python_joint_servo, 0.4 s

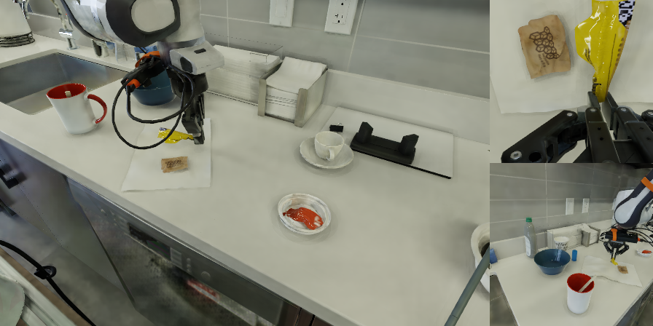R joints 42 10 -47 -143 7 150 51, 467 -64 43, 0 -6 -100, 87 49 -3, 11. Camera 66 -427 399, 67 40 -63, 51 -86 0
arm.servo_j([0.734, 0.166, -0.828, -2.504, 0.115, 2.624, 0.888])
arm.gripper.move(0.011)

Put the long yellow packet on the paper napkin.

arm.servo_j([0.721, 0.228, -0.759, -2.455, 0.184, 2.603, 0.863])
arm.gripper.move(0.000)
